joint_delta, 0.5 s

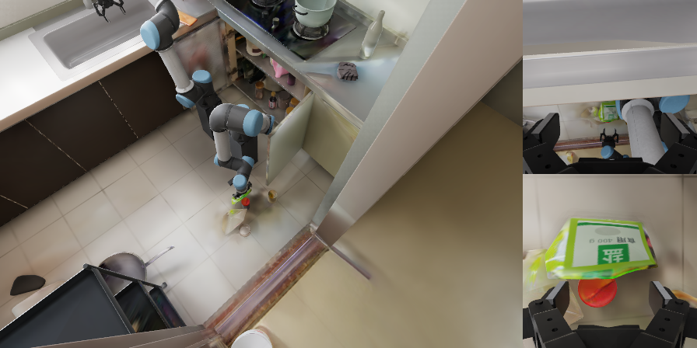R joints -150 -53 139 -165 -93 -238, -233 -464 -201, 13 14 -98, 99 -5 13, 69. L joints -255 -76 39 -26 -86 17, -247 527 496, 5 -46 -89, 100 -4 8, 85. Camera -623 -1073 1486, 30 33 -89, 75 -66 0

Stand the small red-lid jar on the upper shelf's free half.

R507663498249526487501
